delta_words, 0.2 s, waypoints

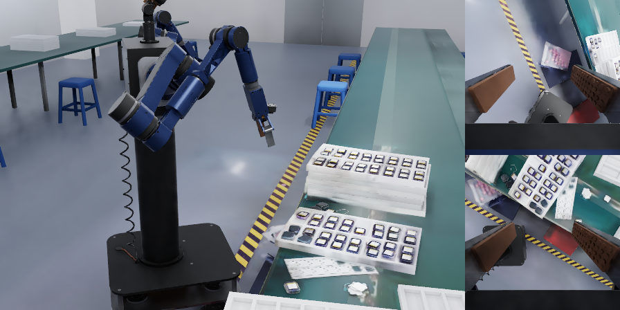R 107 498 1490, 27 96 11, 22 5 -98, 75. L -158 505 2510, 48 87 13, 70 -30 -65, 75. Base. Camera 880, 0 34 94, 100 0 0

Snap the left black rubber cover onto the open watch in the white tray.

R right 0 L right 0 tipaway 0 B509498512
